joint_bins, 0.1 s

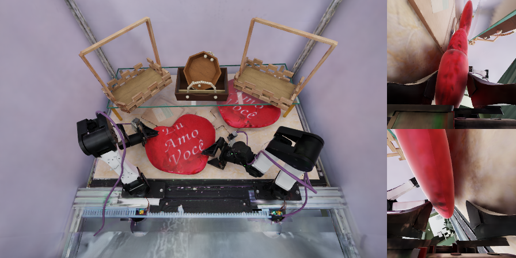R joints 53 100 11 64 -10 86, 156 6 48, 39 82 -42, -22 -36 -91, 88. L joints 28 106 33 -5 78 -13, 261 259 56, 49 -84 -22, 15 -17 97, 71. Camera -135 38 863, 48 4 -88, 2 -100 -4

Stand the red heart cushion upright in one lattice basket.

122 134 136 124 116 124 254 128 129 128 128 129 128 91
